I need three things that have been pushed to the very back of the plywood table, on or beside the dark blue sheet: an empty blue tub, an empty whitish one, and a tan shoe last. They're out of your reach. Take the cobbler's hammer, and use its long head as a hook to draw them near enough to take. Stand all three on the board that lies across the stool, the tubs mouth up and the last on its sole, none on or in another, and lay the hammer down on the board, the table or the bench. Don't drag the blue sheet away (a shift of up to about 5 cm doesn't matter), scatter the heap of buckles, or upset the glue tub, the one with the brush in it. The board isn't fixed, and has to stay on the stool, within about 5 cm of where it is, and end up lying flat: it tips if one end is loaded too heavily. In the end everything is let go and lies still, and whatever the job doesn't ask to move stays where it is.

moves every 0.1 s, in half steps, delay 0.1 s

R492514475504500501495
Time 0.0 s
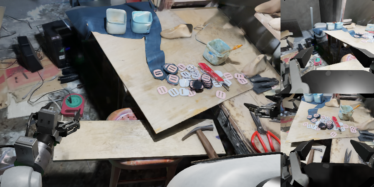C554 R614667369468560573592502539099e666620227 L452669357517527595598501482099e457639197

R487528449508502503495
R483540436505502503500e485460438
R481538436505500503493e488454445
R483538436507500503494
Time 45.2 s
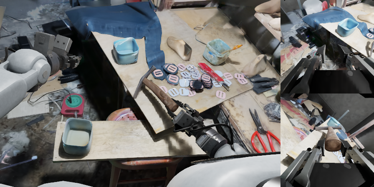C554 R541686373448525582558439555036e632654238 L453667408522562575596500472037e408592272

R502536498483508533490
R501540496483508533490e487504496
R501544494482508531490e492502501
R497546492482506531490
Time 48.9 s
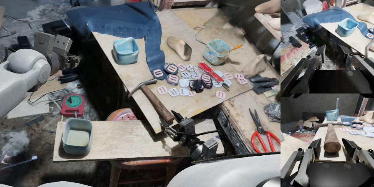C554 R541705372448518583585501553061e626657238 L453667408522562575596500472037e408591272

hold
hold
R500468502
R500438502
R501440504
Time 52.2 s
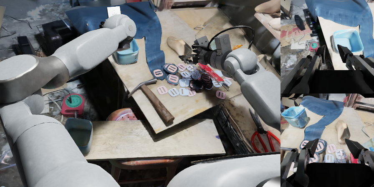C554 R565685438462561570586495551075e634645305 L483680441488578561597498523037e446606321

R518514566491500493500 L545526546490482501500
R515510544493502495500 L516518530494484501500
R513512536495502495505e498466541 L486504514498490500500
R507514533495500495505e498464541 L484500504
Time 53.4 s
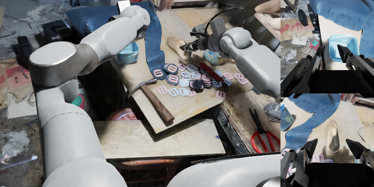C554 R569689458467569565586494551080e629630326 L489683448481581555594499534037e461604330

R503504510
R499500504
hold
hold
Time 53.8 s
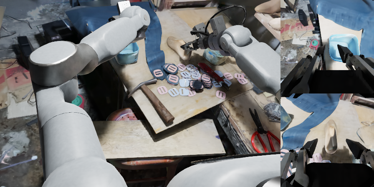C554 R570690459468570564586493551080e627628328 L489683448481581555594499534037e462604330

hold
R495524509499500496500 L499524504
R491546520499500490500 L497546508500498500500
R487556522499500490500 L493558507
R492552525499500490500 L491554507498496502500
R499548520497502492500 L489546510
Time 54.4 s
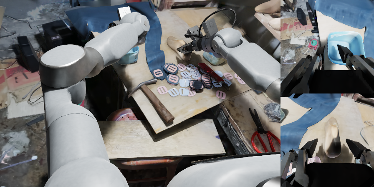C554 R567698463471572564585488551080e620627331 L489691450481581555594499534037e466607331

R499542518499502494500 L491542509
R500536516 L487536508
R502532512e460478520 L487532506
R505518509498500498460e478482515 L492520503500498500463
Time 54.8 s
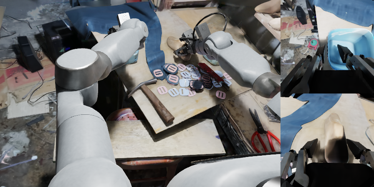C554 R565706466474573564585486551080e610625335 L488699452480581555594499535037e472610332

R509506505500500498460 L494508499500498500463
R505500503500502500460 L496502499500498500474
R498500498500500500460 L500502498500500500493
R498500498500500500460
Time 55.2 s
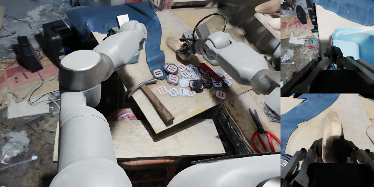C554 R567707467475573563585486551053e608623337 L488701452480581555593499536004e474611332

R498500498500500500460
hold
R499472494 L497476492
R501442490 L494450485
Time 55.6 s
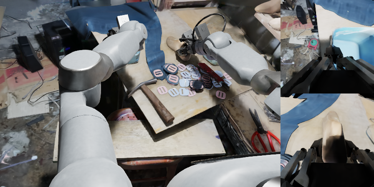C554 R567707467475574563585486551053e609623336 L487700452479581555593500536004e472610332

R498414488 L499428482
R490402485505498503490 L511422476
R488398471505496503490 L511420464
R491394465 L506416459
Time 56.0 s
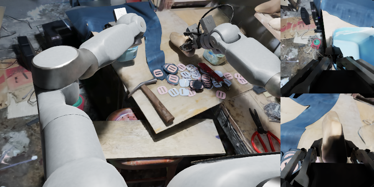C554 R568693462475575562585487550053e621623333 L484689446478581554593501537004e461606329

R491428479 L511442478
R495468497505496493490e525464508 L518474497
R494494499e505486505 L512494502
R501492504 L505494503
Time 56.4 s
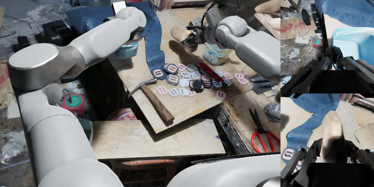C554 R567684458474574562585487551053e632617333 L484680442479581555593500536004e453603327

R503486508 L505494503
R501488508 L505496503
R499488506 L504496501
R501492504 L502498502
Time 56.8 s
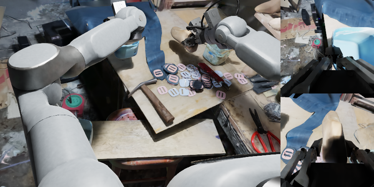C554 R567683458475574563585486551053e632616333 L484680442479581555593500536004e453603327

R500496502
R500496502
hold
hold
hold
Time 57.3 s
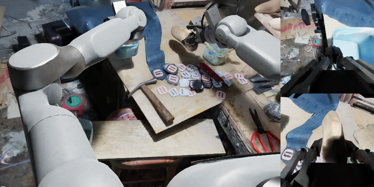C554 R567682458475573563585486551053e634616333 L485680442480581555593500536003e452603326

hold
R504500469500492502490 L502498475500504500497
R506500441500482502490 L503498451498508500497
R507506422498478500490 L503502437498510502497
R498508442500484500490e550476481 L508502454498508502497
R494504442500484500490e548470483 L509504452498508500497
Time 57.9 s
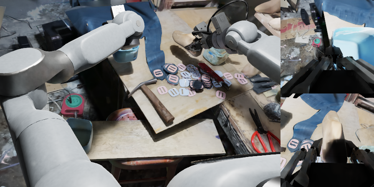C554 R569682448467573560580487559053e643614328 L485679434482581555595500531003e445603322

R502502433500480498490 L504504441498510500497
R505502424500478500490 L498508434496510503497
R500504443500486500490 L505508451496508503497
R497508440498484500490 L507508450498508502497
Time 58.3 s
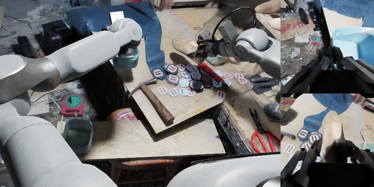C554 R570681436460572556572486568053e654609323 L486678424485582556597500526003e438602317

R500504431500480500490e543466474 L499510439498508502498
R509508422500480500490e548462469 L498512430496510503497
R504506443498486500490 L503510449496510503498
R500504443498484500490 L503508449496508503497
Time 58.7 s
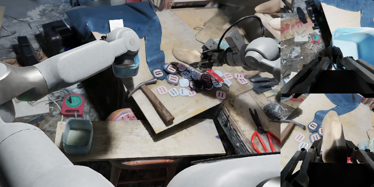C554 R571682424454572551563486576053e662604317 L486678414488582556598500521003e432602311

R502500433500480500490 L501508439496510503498
R507504424500480500490 L500510431496510503498
R502504443500486500490 L502510447496508503497e480506473
R500506441498484500490 L502510447496508503497e480506473
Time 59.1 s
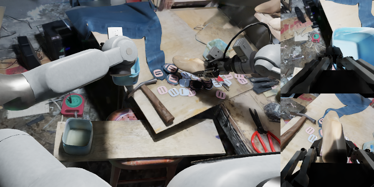C554 R572682412447572546553486583053e668601311 L487678404491583555599501515003e427601305

R502504429498480502490 L502504443498510502498
R509506422498480500490 L501500439500510502498
R506508443498486500490 L505504451498508500497
R502506441498486500490 L502510447496508501497
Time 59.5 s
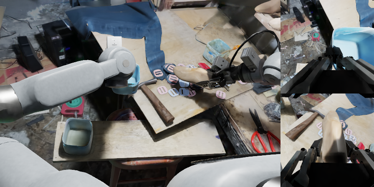C554 R573681399442571539542486590053e672597305 L487678395493583556600502509003e422601299

R504506431500482500490 L502512441496508503498
R507506420498480500490 L502516431496510503498
R504508441498486500490 L504514447496508503498
R504508443498486500490 L501518451496506501498
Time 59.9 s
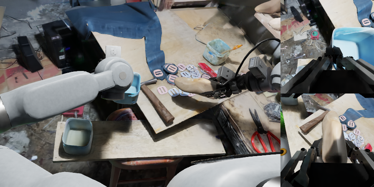C554 R574681387437571532531486594053e676594299 L488678385496583555600503504003e418600294

R504508429498482500490 L500522447496506501498
R506510418498480500490 L499528437496506503498
R504510443498486500490 L504522455498506502498
R504520447498488500490 L504530455496506501498
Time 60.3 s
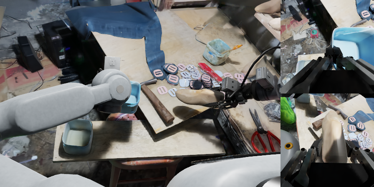C554 R575682374434571524520486597053e679592294 L488681376497583555600503500003e416600289

R505528439500486500490 L499540450
R508536430496486501490 L498546444496504501498
R505544437496488501490e505510481 L502548447496504501498
R506554443498492500490e502516486 L501550451496504501498
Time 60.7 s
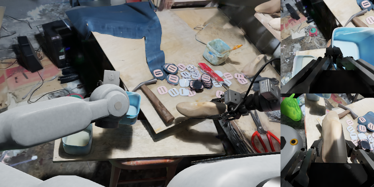C554 R575687364431570518511485598053e680591290 L488686369499583555600503497003e414601285

R504554447498494500490 L501552453
R506560459498494498490 L498554458e499524480
R505568463 L499558462498502502498e501528482
R504558471498498500490 L498546472
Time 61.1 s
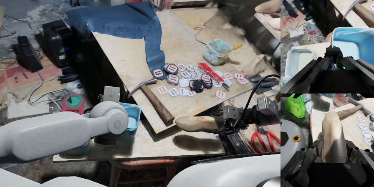C554 R576697355431570515506485599053e680594289 L489696362500584554600504495003e414605282

R503562479 L495546482
R505566489 L499556482
R505556489 L497550480
R505546493 L496540486
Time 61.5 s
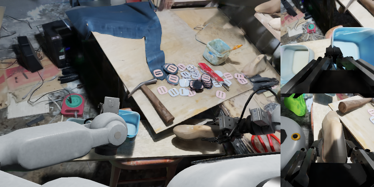C554 R576708352430570514505485599053e679598291 L489704360500584555600504495003e415608281

R502540498 L499534490
R503540495 L498534488
R503534495e492526501 L498530488
R503526495e493522497 L499524490
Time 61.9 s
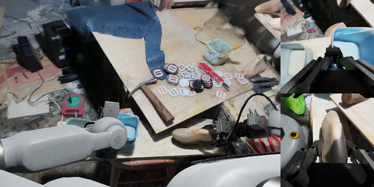C554 R576715352430570514505485599053e677602293 L489709360500584555600504495003e416610282

R501520496 L499520490
R499518496 L499520490
R499518496 L498522488
R501520496 L498522488
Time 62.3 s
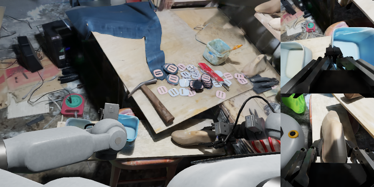C554 R576719352430570514505485599053e676605293 L489712360500584555600504495003e417612282

R501522494 L498520488
R501516494 L498516488e501510492
R501510494 L500512488e501508492
R501506494 L499506494
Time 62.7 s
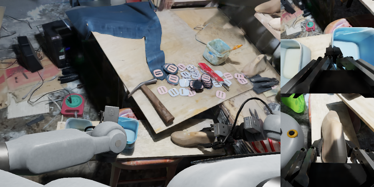C554 R577721353430570514505485599053e675606294 L489714358500584554600504494003e417613282

R501506494
R499506494
R499506494
R501504494
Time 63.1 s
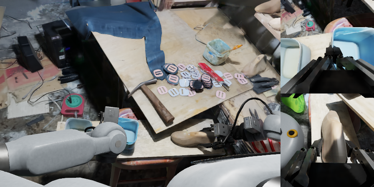C554 R576721353430570514505485599053e675606294 L489715358500584554600504494003e417613282

R501502496
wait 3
R500504500 L500502500
R500506500 L500506500
R500504500 L500504500498502500514
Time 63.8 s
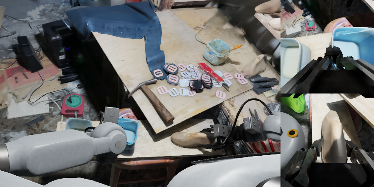C554 R577722352430570514505486599053e675607294 L489715358500584554600504495003e417613281

L502502500498502500512
L502502500500500500509
hold
hold
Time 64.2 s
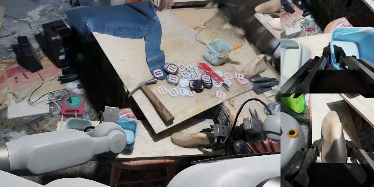C554 R576722352430570514505486599053e675607294 L489715358500584554600504494013e417613282

hold
hold
R500502498498498500528 L500502498498500500515
R500502498498498500528 L500502498498500500515
R502502500500500498524 L498500500500500500510
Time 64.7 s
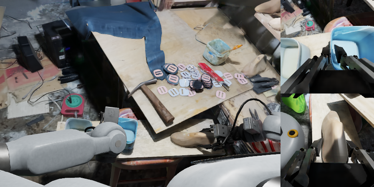C554 R576722352430570513505486599064e675607294 L489716358500585553600504494021e417613282

R504500501500500498508
hold
hold
hold
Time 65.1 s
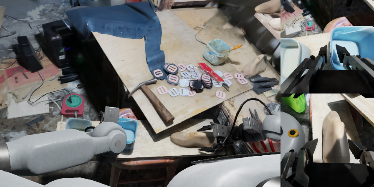C554 R576722352430571513504486599079e675607294 L489715358500585553600504494027e417613282

hold
R506472499 L499472494
R510444499 L501444490
R506422501 L505424489
R500414502 L509418491
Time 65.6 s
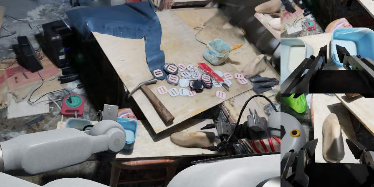C554 R579716351431571513504487599079e677602292 L488709356499585553600504494027e415610280

R498402500 L507410491
R496394501 L507400491e484476470
R494386501 L507390491e484476470
R494382501 L508386489
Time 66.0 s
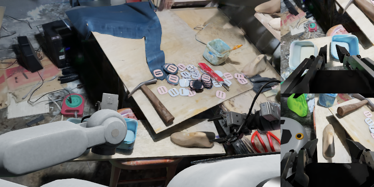C554 R580697351431571512505487599079e682593286 L488691354499585552600505495027e412604276

R494426503 L508428497
R494474503 L507472503
R497500496
hold
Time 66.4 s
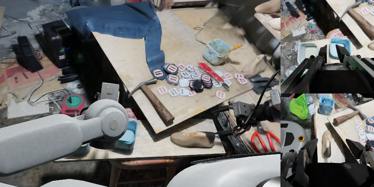C554 R579685352430571513504486599079e683587282 L489680353500585553600504494027e410601273

hold
hold
hold
hold
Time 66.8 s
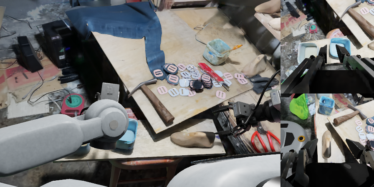C554 R579684352430571513504486599079e683587282 L489680353500585553600504494027e410601273

hold
hold
hold
hold
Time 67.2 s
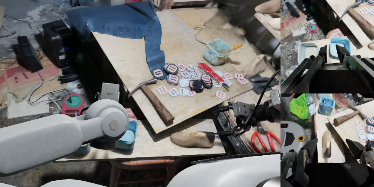C554 R579685352430571513504486599079e683587282 L489680353500585553600504494027e410601273

hold
hold
hold
hold
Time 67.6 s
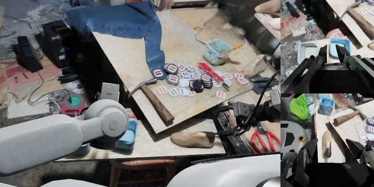C554 R579685352430571513504486599079e683587282 L489679353500585553600504494027e410601273

done
